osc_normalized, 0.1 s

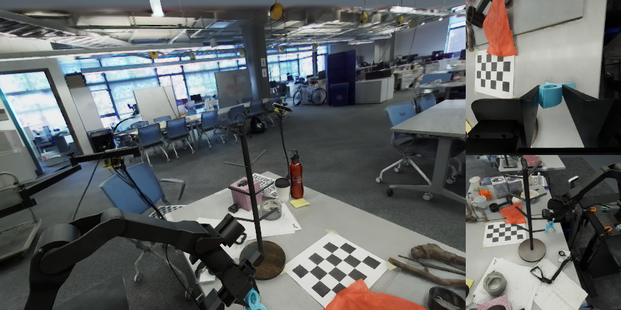R 479 -45 91, 37 -33 -87, -92 -3 -38, 32. Camera 290 -405 631, 47 82 -32, 83 -53 -16

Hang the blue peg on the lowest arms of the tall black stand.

[-0.018, 0.052, 0.118, 0.018, -0.035, 0.047, 1.00]
